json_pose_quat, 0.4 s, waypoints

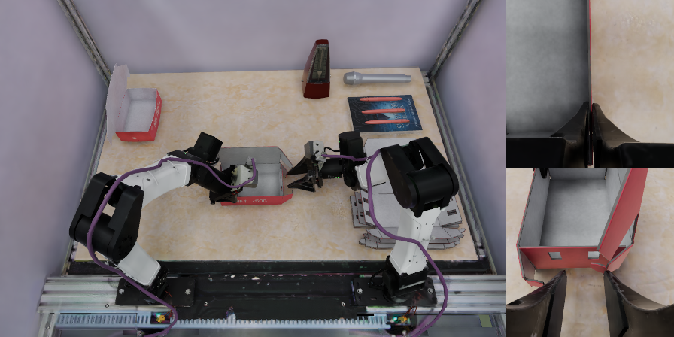R 313 -60 47, 1 98 -20, 100 -1 1, 36. L 249 104 51, -2 -64 -77, -100 0 3, 2. Camera -165 19 969, 49 3 -87, 0 -100 -4
{"right": {"position": [0.313, -0.060, 0.047], "rotation": [0.443, -0.545, -0.548, -0.454], "gripper": 0.036}, "left": {"position": [0.249, 0.104, 0.051], "rotation": [0.250, 0.668, -0.661, 0.234], "gripper": 0.002}}

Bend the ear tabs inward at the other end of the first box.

{"right": {"position": [0.311, -0.070, 0.046], "rotation": [0.447, -0.548, -0.545, -0.449]}, "left": {"position": [0.251, 0.102, 0.052], "rotation": [0.248, 0.665, -0.663, 0.236], "gripper": 0.000}}
